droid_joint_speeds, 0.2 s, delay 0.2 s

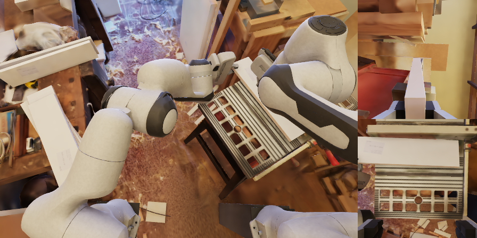R joints 7 -22 5 -146 2 123 113, 400 -215 265, -1 -1 -100, -84 -55 1, 77. L joints -19 69 -16 -68 -108 133 98, 673 -181 23, 26 -95 -14, 8 -12 99, 15. Camera 72 62 852, 37 2 -93, 4 -100 0

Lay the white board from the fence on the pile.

[0.00, 0.00, 0.00, 0.00, 0.00, 0.00, 0.00, 0.00, 0.13, -0.17, -0.01, -0.20, 0.08, -0.20, -0.02, 1.00]
